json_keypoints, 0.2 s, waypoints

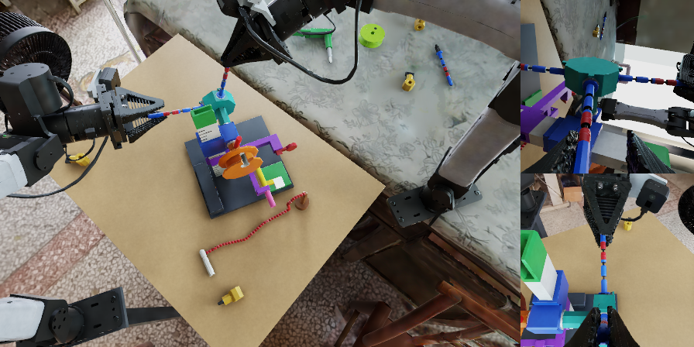R 288 -45 283, -2 87 -50, 100 3 2, 7. L 284 100 210, 4 -97 -25, 10 -24 97, 32. Camera -83 15 709, 36 -10 -93, -32 -95 -2
{"right": {"points": [290.4, -148.6, 343.2, 274.8, -44.9, 283.2, 302.2, -44.1, 283.7]}, "left": {"points": [278.9, 215.8, 240.0, 286.7, 93.3, 235.5, 281.5, 105.9, 185.3]}}

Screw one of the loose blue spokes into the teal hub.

{"right": {"points": [290.4, -148.6, 343.2, 276.2, -44.9, 283.3, 300.8, -44.2, 283.7]}, "left": {"points": [278.8, 217.7, 231.7, 289.2, 95.7, 223.8, 277.1, 108.7, 175.3]}}
